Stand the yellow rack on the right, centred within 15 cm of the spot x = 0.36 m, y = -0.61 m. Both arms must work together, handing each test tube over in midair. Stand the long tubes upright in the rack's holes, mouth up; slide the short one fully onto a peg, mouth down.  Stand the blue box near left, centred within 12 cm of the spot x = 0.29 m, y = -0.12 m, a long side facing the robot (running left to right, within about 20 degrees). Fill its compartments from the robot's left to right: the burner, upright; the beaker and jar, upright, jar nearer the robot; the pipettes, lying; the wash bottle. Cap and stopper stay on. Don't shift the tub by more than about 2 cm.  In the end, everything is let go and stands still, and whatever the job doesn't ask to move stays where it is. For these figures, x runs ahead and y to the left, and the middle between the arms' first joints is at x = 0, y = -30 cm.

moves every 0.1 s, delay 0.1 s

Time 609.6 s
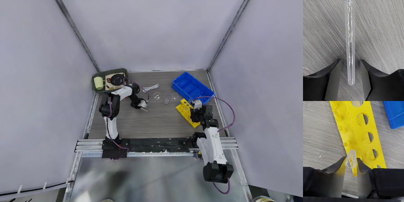C560 R573720336481576562595499531020 L467741367536591480452500412036

R500500499499500501510 L500500499499500500465
R500500499499500501509 L499500500500500500478
L499500502501500501487
L499500502501500501487
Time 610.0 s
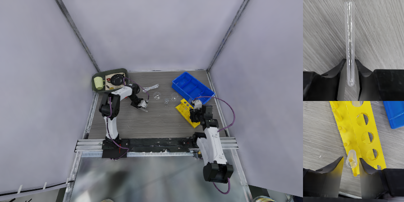C560 R573720336481576562595499531030 L467741366536591479452499412015

L499500502501500501487
R496492494497499502500 L502487498499499499490
R494483489494499504500 L504475495497497497490
R487459494499497507500 L513453493499494492490
R480436502506496510500 L521433493502491487490
R470432504512495515500 L528416493507489482490
R475454500508496513500 L523426496508491485490
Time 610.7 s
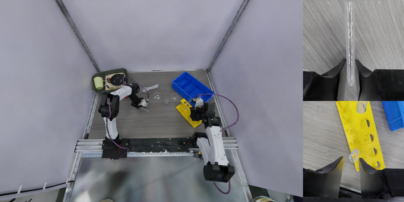C560 R571709336476574563595503532030 L470735364543587478456499410015

R468463495508493515500 L525425494508490483490
R465462495509492517500 L527429492506489482490
R458450497514491519500 L532424491506488479490
R456440500517490521500 L538414493509488475490
